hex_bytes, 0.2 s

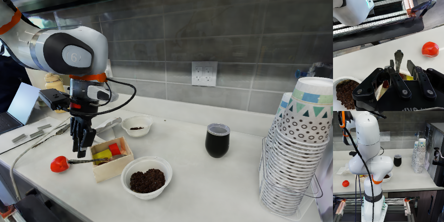R -280 303 402, -25 94 -25, -71 0 71, 34. Camera 425, -2 41 91, 100 4 0

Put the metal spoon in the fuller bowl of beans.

7A78098847F380D7F2981
